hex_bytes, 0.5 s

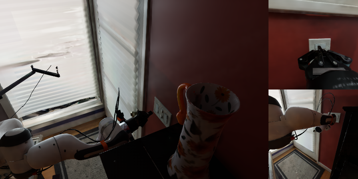R 102 773 789, 81 -12 58, -9 -99 -7, 1. Camera 1178, 0 60 80, 100 -1 0

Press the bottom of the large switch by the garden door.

8037C38A3800800800FE9
